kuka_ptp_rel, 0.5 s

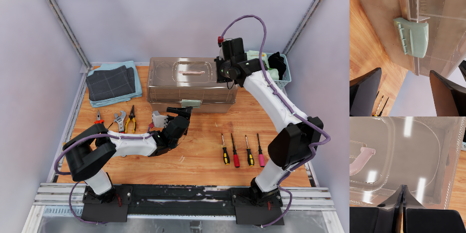R joints 21 100 98 -41 9 7, 445 -159 234, 72 11 -69, 16 -99 2, 0. L joints -57 97 45 24 -40 -108, 318 -28 127, 90 -20 -39, 37 -10 92, 76. Camera -114 12 854, 50 2 -86, 2 -100 -2

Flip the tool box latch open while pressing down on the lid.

R: PTP_REL {A1 0.06, A2 -0.17, A3 -1.51, A4 0.55, A5 0.08, A6 -0.03}
L: PTP_REL {A1 -0.12, A2 0.14, A3 0.22, A4 0.07, A5 -0.28, A6 0.45}
L: GRIP(75.3)
